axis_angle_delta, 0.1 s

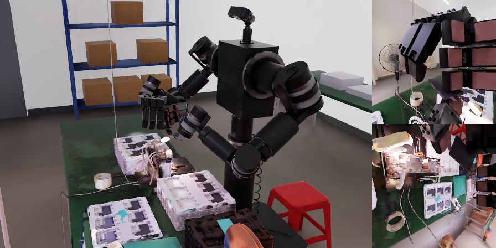R 434 -87 341, -61 70 -38, 77 63 -10, 93, tips -33 88 163, 17 185 206, 13 210 182, 12 232 154. L 409 -52 341, 3 -52 -85, -16 84 -52, 0, tips -15 -100 157, -25 -92 115, -29 -107 88, -26 -124 63. Camera 906 1610 985, -32 -88 -34, -94 34 0

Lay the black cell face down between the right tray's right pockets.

right position: -0.6 1.0 -0.4; rotation: 0.77 0.60 0.22 0.2; thumb: 0.0 0.0 0.0; index: 0.0 0.0 0.0; middle: 0.0 0.0 0.0; ring: 0.0 0.1 0.1
left position: 0.0 0.1 0.0; thumb: 0.0 0.0 0.0; index: 0.0 0.0 0.0; ring: 0.3 0.2 -0.2
